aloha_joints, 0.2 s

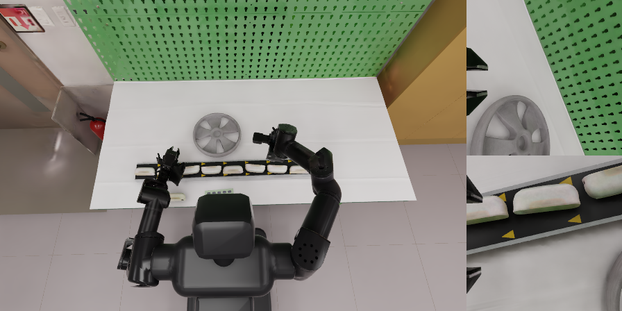R joints -77 -31 109 -65 -30 38 49, 547 -243 152, 3 3 -100, 98 -20 2, 65. L joints 6 23 -6 -111 2 35 -7, 540 268 215, 90 -11 -42, -25 -93 -28, 21. Camera -23 -20 1427, 40 -1 -92, 0 -100 1
[0.108, 0.403, -0.097, -1.932, 0.038, 0.617, -0.120, 0.20, -1.347, -0.537, 1.898, -1.137, -0.526, 0.671, 0.853, 0.63]

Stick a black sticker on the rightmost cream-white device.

[0.029, 0.568, -0.308, -2.084, -0.028, 0.943, -0.294, 0.19, -1.365, -0.652, 1.994, -1.196, -0.428, 0.577, 0.870, 0.62]
